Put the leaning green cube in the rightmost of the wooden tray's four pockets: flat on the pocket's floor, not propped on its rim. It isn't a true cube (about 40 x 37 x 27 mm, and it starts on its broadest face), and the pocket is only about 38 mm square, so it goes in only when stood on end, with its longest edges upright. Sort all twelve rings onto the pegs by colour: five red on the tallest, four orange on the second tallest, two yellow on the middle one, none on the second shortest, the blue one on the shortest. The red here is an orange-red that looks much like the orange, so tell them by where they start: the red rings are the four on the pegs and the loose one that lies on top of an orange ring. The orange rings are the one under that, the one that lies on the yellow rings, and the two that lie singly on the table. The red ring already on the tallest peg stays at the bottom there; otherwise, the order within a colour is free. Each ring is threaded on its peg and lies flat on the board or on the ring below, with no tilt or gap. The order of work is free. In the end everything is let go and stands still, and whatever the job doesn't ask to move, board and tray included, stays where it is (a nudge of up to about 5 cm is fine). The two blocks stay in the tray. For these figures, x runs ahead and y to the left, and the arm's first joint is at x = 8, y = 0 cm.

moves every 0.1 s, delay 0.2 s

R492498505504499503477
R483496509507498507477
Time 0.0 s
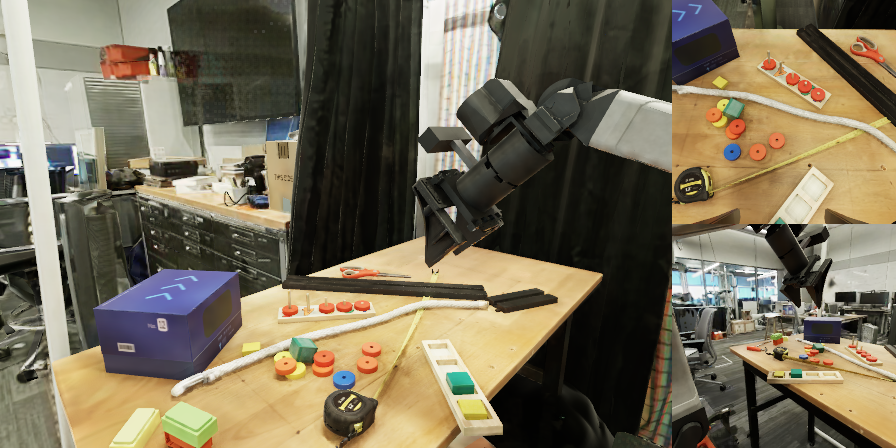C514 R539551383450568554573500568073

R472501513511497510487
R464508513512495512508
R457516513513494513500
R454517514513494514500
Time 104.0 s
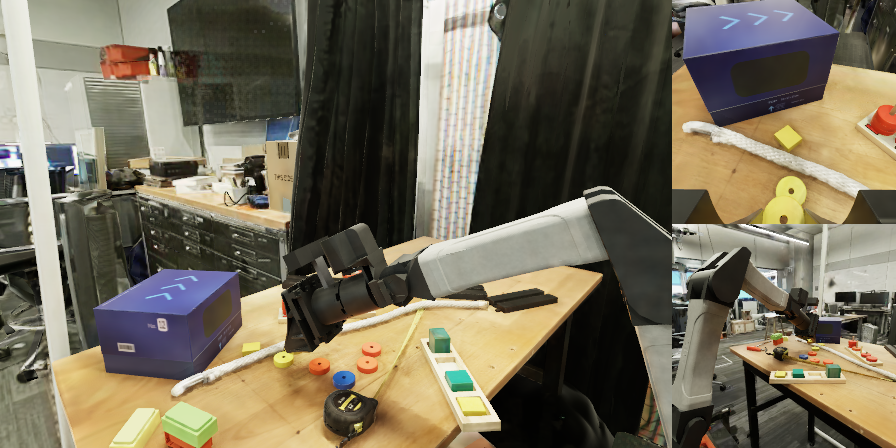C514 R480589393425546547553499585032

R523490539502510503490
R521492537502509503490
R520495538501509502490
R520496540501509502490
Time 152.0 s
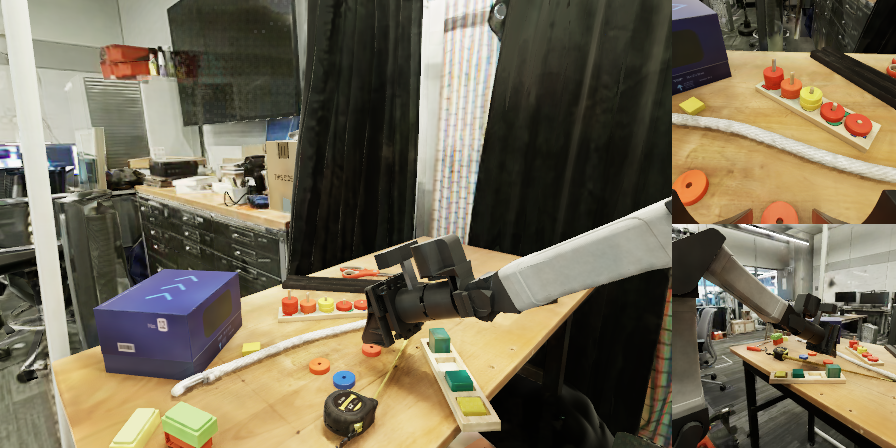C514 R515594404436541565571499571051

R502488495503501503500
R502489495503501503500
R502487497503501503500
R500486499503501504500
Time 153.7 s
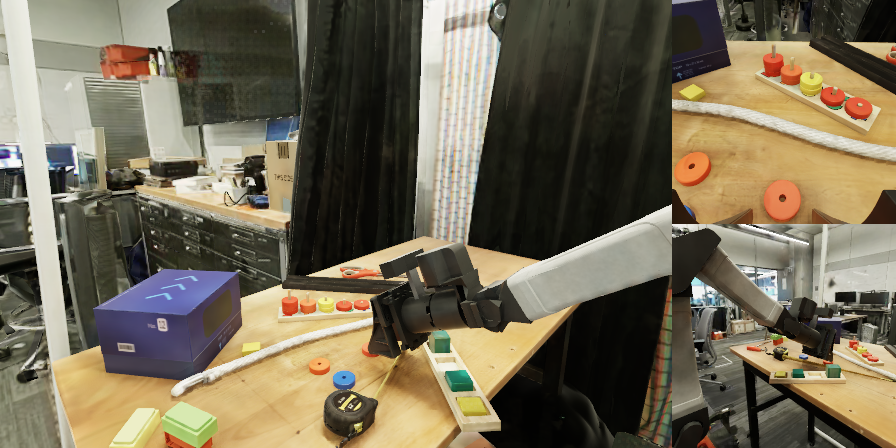C514 R518597401437543565572500570051

R499493501
R499493501
R499494501
R499495501
R500498500
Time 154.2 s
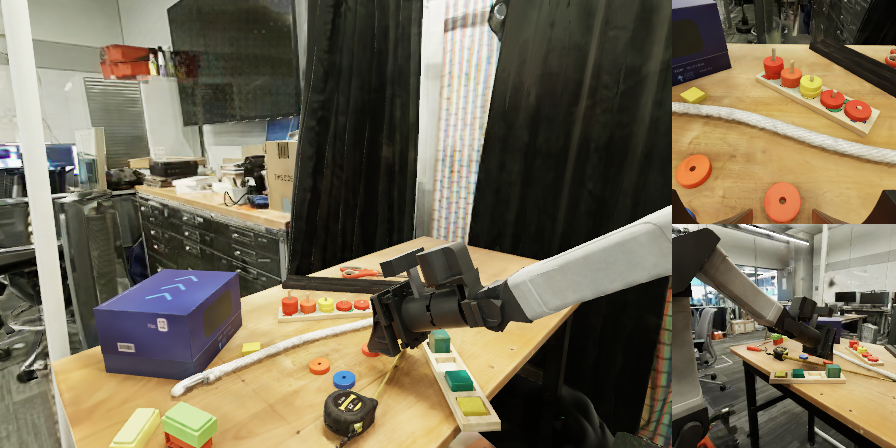C514 R518596401437542565572500570051

hold
R501502499
R501503499
R501503499
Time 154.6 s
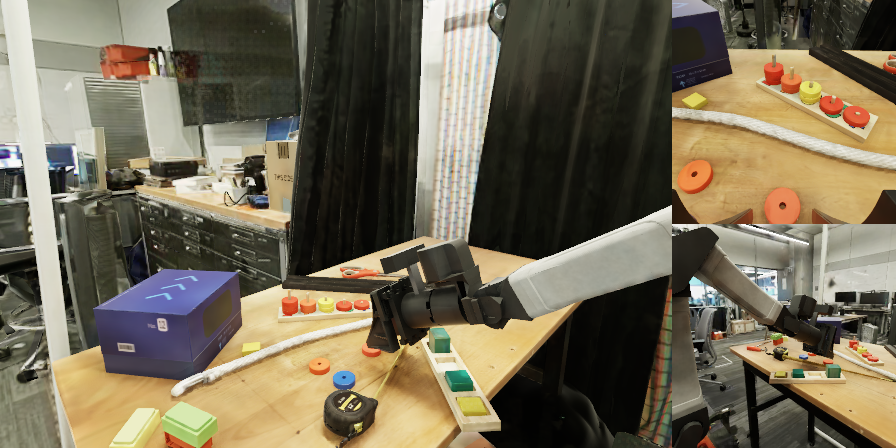C514 R517595401436541566572500570051

R501502499
R501502499
R501502499
R501502500
hold
R498503502
R495504505
R492506508
R490509510499500499500
R490512510
R492514508498500498500
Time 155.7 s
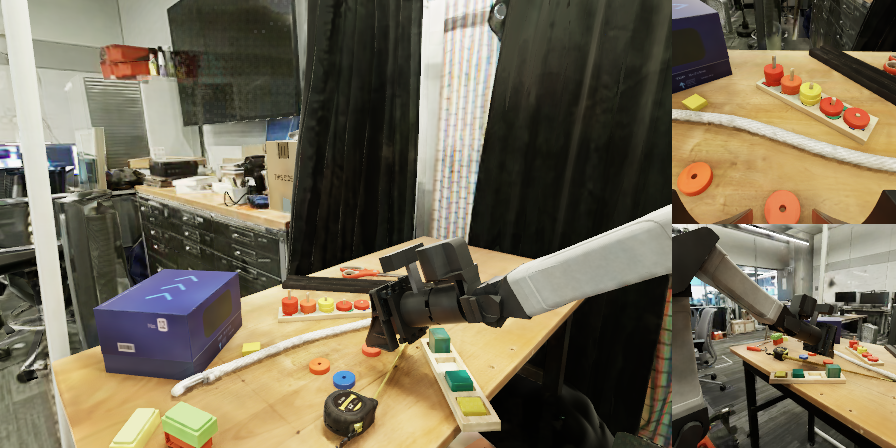C514 R517594402436541566572500570051

R494514506
R495513505498500498500
R496514504
R496515504498500498500
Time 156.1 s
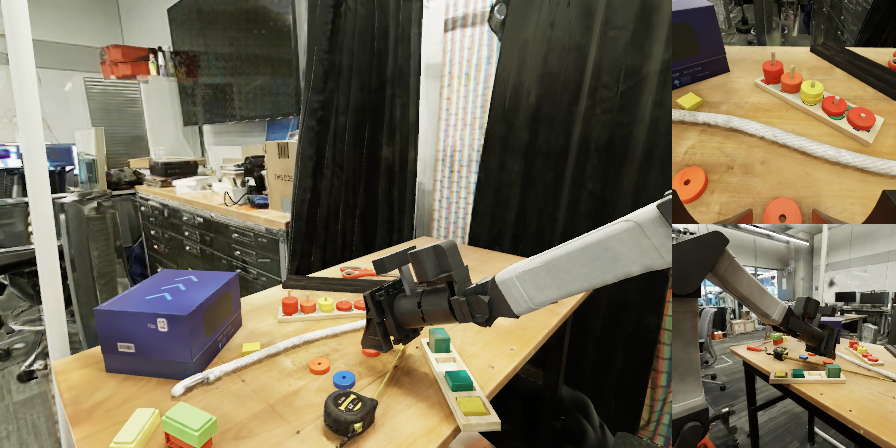C514 R515597404437542565572500570051

R497513503
R497511503
R497508503
R497508503
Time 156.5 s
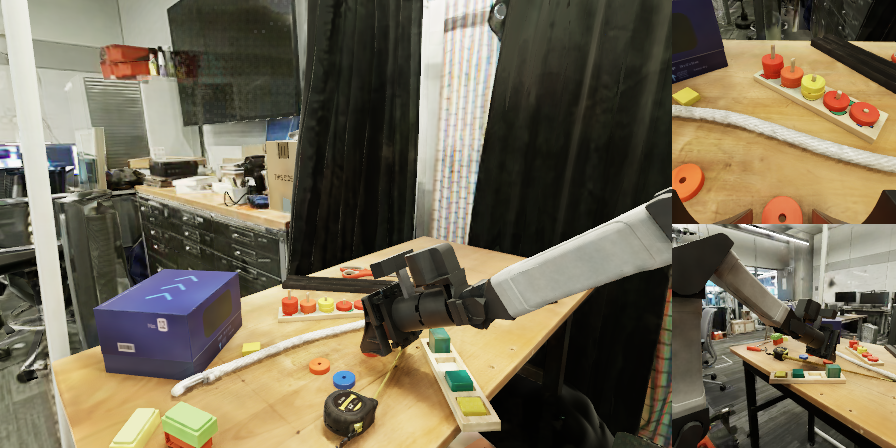C514 R515599404437544564572500570051

R497508503
R498507502
R499503501
R499499501
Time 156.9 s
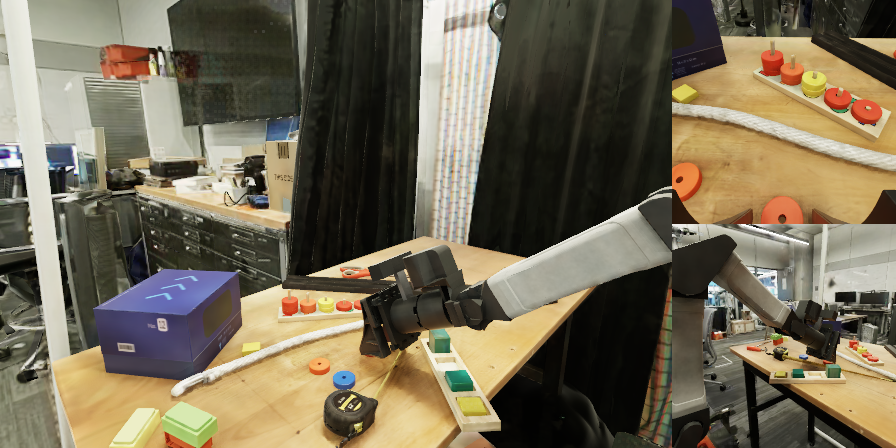C514 R514600404438545564572500570051

R499497501
R499498501
hold
hold
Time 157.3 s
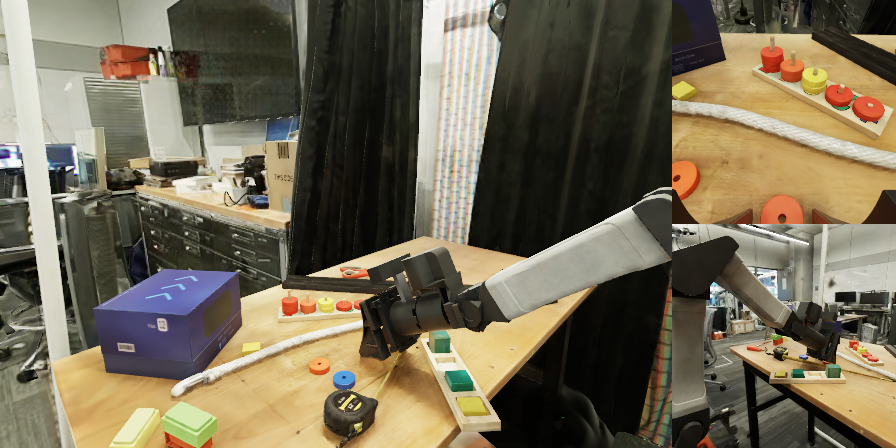C514 R514601405438545564572500570051

hold
hold
hold
R500500500500500500469
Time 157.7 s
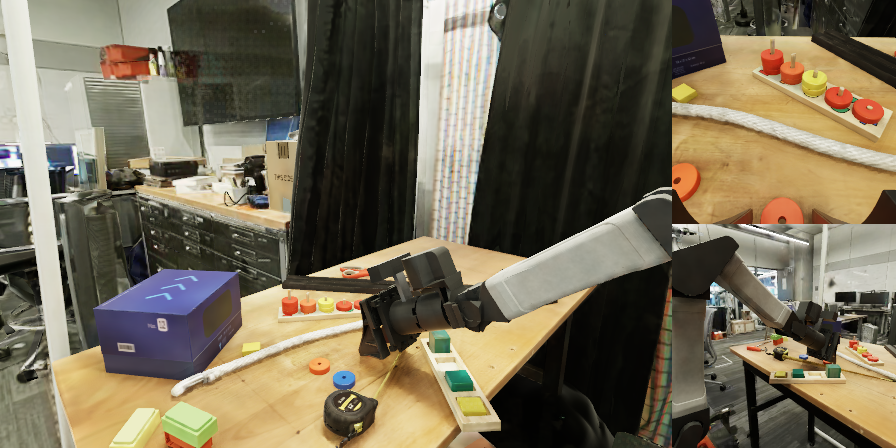C514 R514601405438545564572500570051

R500500500500500500469
R500495500501500501482
R500489500502500502489
R501476500504500504489
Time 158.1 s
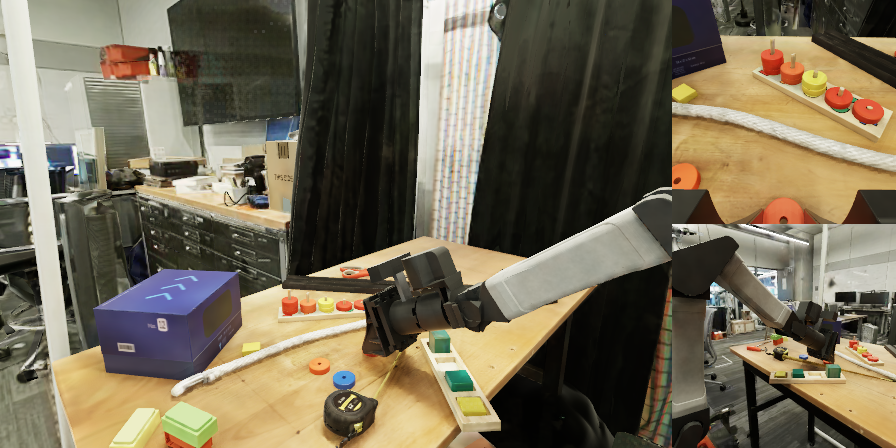C514 R514601405438545564572500570032

R501463499506500506489
R499454502508500507490
R496450505508500508490
R489462515506501506490
R484477522503501503490
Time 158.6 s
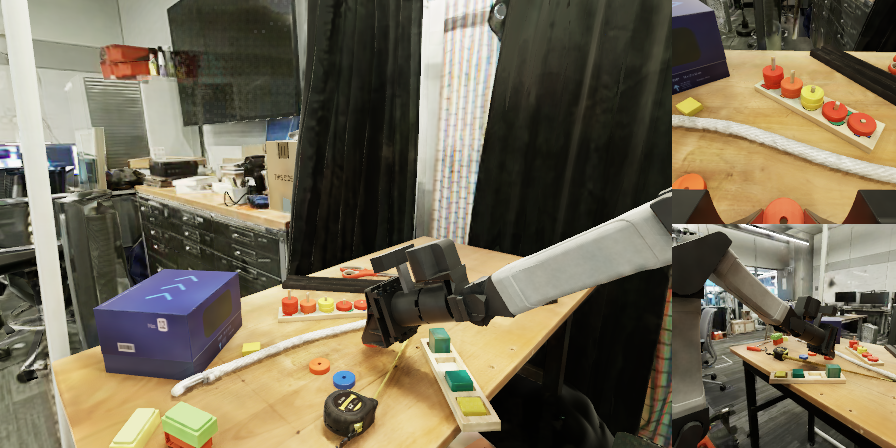C514 R513594405436539566572500570032

R479491529
R476505532497501497490
R480512529496501496490
R481510529496501496490
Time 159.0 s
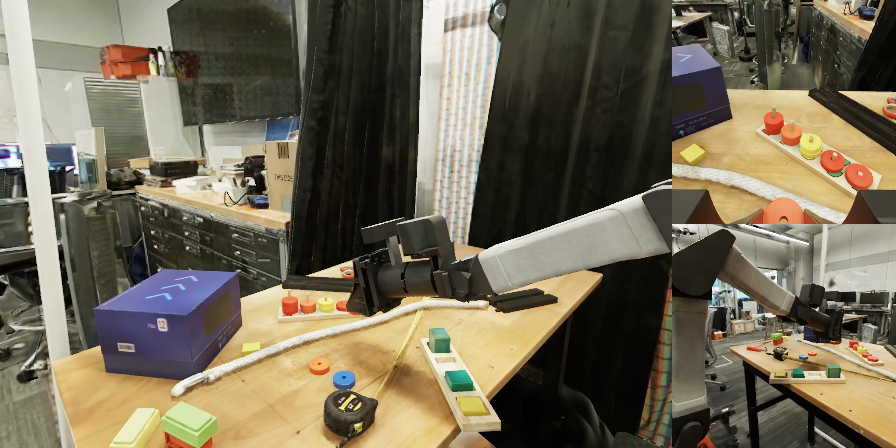C514 R506583413434530568572500570032

R482506528497501497490
R482504527497501497490
R488506519497501497490
R492508514497501497490
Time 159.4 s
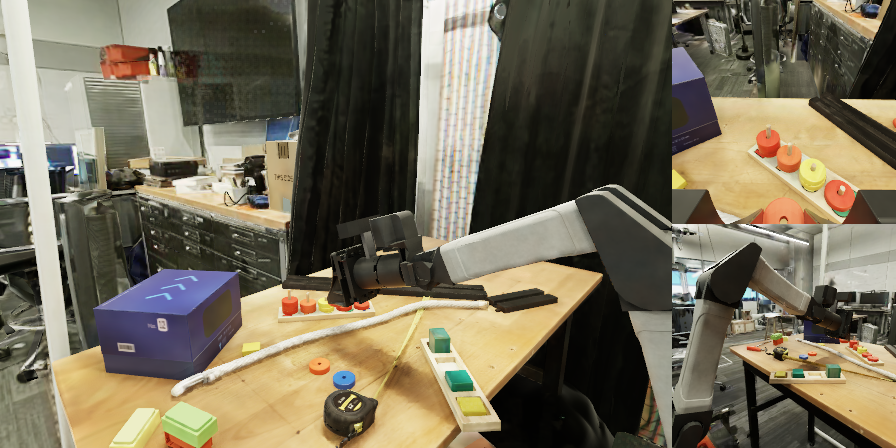C514 R497583424434531569572500569032

R494510512497501497490
R494509513498501498490
R495509512498501498490
R497509510498501498490
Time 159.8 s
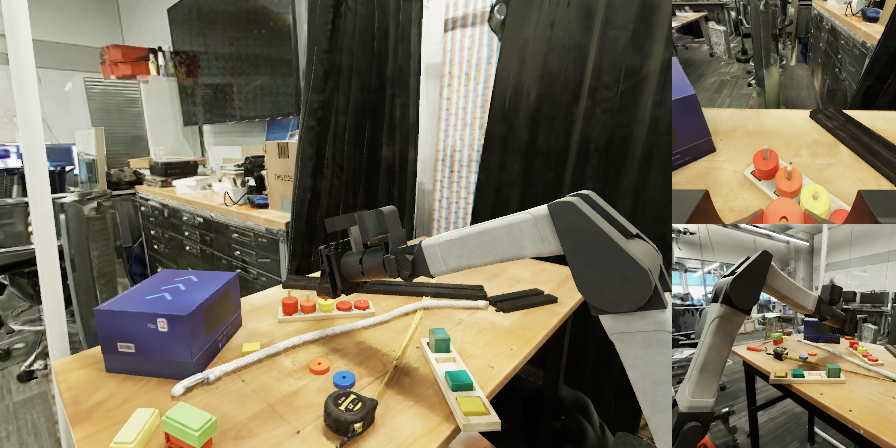C514 R492582430434530569572500569032

R499508508498501498490
R500508507498501498490
R500508507498501498490
R499509508498501498490
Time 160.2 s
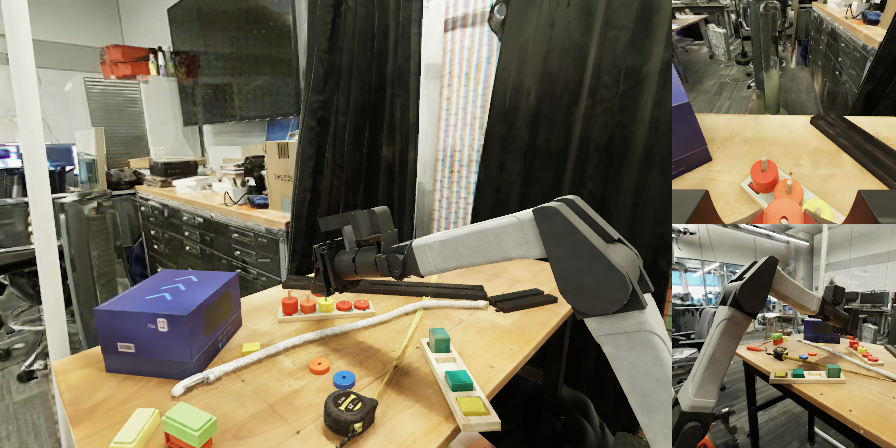C514 R489582432434529569572500569032

R499510508
R501510506498501498490
R503510503498501498490
R504510502497501497490
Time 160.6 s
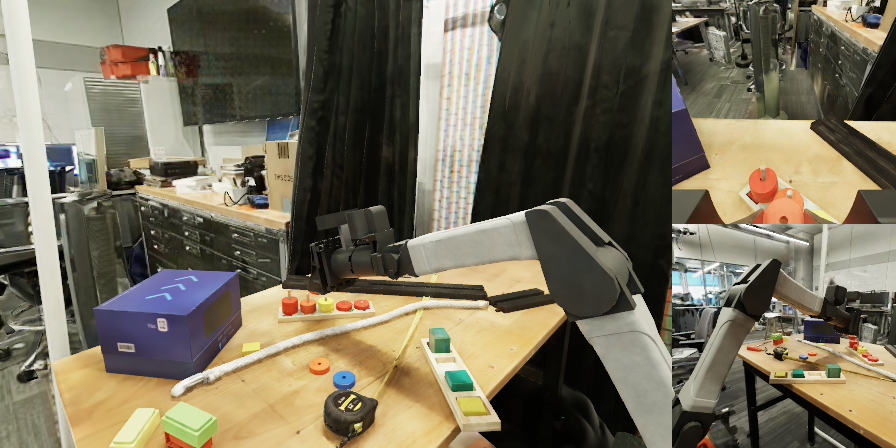C514 R488582434434528569572500569032

R504509502498501498490
R504509502498501498490
R505509501498501498490
R504509501498501498490
